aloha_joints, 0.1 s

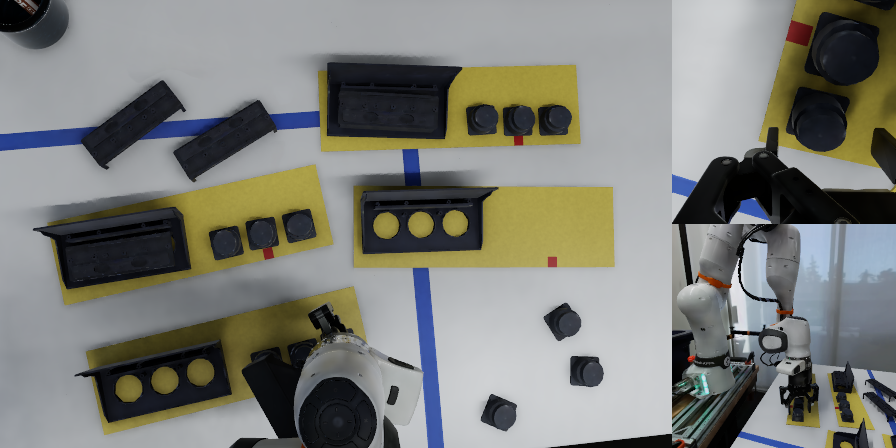R joints 23 24 -11 -163 16 191 65, 333 14 35, 5 -11 -99, 93 38 0, 72. Camera 458 72 966, 5 -7 -100, -11 -99 6
[0.407, 0.426, -0.192, -2.853, 0.282, 3.325, 1.134, 0.82]

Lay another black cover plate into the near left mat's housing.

[0.939, 0.217, -0.682, -2.821, 0.247, 3.005, 1.186, 0.96]
